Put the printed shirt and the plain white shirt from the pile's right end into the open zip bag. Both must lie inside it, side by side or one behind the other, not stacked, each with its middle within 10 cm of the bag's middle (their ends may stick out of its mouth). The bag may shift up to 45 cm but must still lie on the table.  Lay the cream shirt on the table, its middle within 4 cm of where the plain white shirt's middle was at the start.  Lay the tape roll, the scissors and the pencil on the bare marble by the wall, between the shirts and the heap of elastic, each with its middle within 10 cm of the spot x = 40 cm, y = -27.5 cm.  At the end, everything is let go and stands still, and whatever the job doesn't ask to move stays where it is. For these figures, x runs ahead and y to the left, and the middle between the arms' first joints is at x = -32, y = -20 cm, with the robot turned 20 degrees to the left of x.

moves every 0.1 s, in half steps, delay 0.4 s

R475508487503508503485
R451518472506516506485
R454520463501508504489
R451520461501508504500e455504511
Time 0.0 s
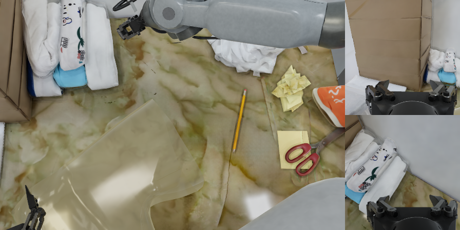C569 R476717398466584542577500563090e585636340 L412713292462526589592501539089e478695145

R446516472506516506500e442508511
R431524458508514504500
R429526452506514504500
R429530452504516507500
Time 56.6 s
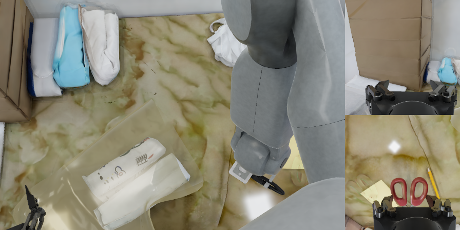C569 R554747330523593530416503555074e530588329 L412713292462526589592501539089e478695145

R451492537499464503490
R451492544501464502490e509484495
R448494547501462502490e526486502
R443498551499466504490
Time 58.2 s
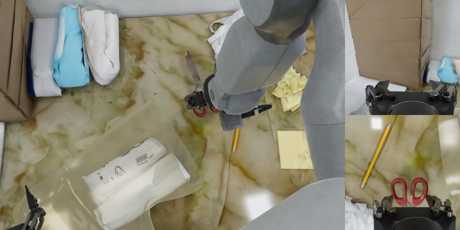C569 R518746362489593535405500470074e536585329 L412713292462526589592501539089e478695145

R474514542505494503490
R474516542505494503490e522532520
R464520550508490504490e525540523
R461520561508492506490
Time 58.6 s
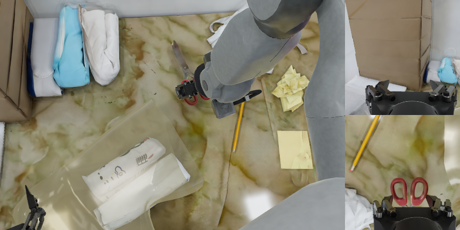C569 R512749371485592537407500463074e539590333 L412713292462526589592501539089e478695145

R476516542505494503490
R480522530
R480526522e506534513
R479526520e509534514
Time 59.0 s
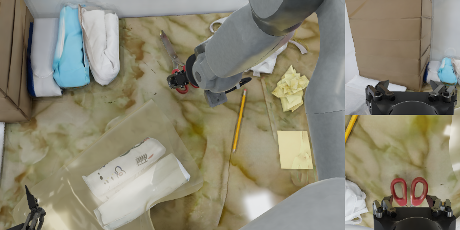C569 R505752381481589541410500457074e541596336 L412713292462526589592501539089e478695145

R485522518
R491518516501498502490
R492514513
R493512511
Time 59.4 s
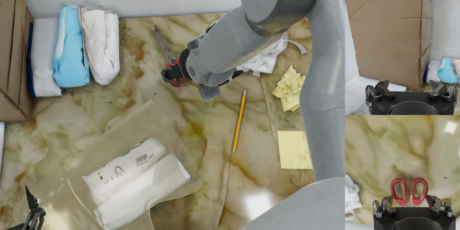C569 R501756387480589542411501455074e541602338 L412713292462526589592501539089e478695145

R492512509
R490512508
R490512508
R492508507
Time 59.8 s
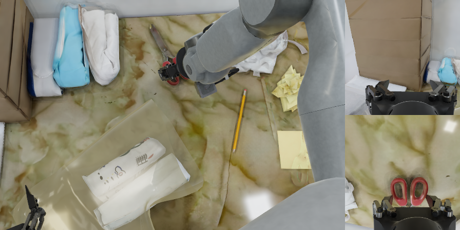C569 R499759390479588542411500454074e541606339 L412713292462526589592501539089e478695145

R497504503500500500514
R498502501500500500514
R497500499500500500512
hold
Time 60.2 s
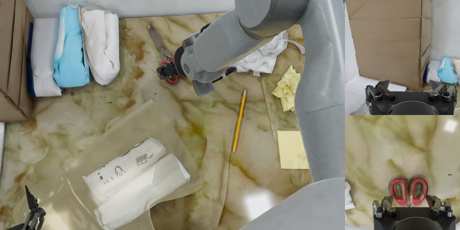C569 R498761391479588542411500454074e540608340 L412713292462526589592501539089e478695145

Re509504503
Re509504503
hold
hold
